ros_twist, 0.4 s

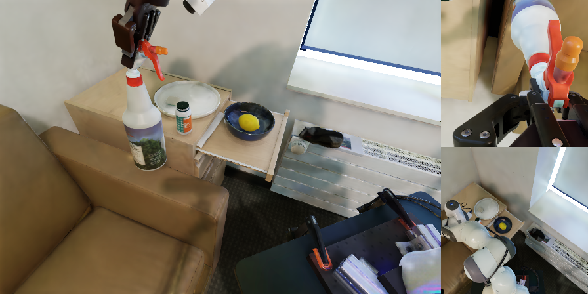R 502 431 307, 16 36 -92, -88 48 3, 21. Camera 62 417 484, 66 -28 -70, -33 -94 7

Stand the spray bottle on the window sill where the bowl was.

twist: {linear: {x: 0.001, y: -0.015, z: 0.014}, angular: {x: 0.00, y: -0.01, z: -0.04}}
gripper: {position: 0.000}
